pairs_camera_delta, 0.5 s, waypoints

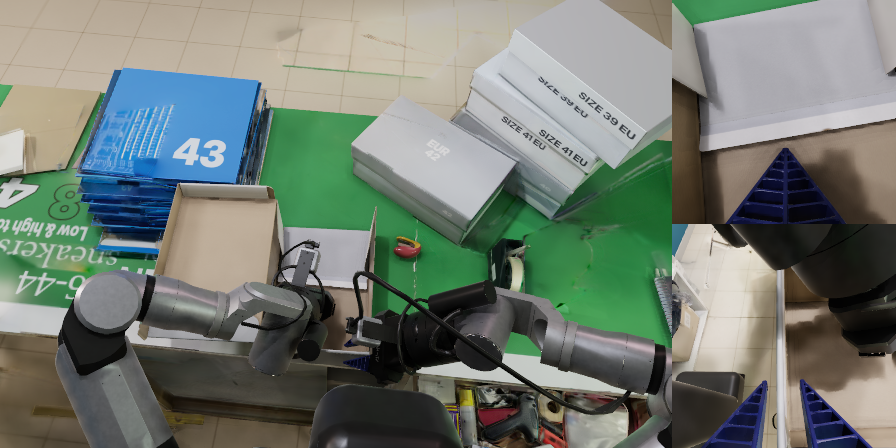R 22 233 938, -75 29 59, 6 -86 50, 30. L -52 141 1085, 13 -13 98, 97 21 -10, 0. Camera 1030, 2 -50 -87

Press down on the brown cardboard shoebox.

R: position x=+0 y=+0 z=+0 rotation rx=+0.0 ry=+0.1 rz=-0.1 grip=-1 | L: position x=+3 y=-1 z=+3 rotation rx=+0.4 ry=+0.4 rz=-0.2
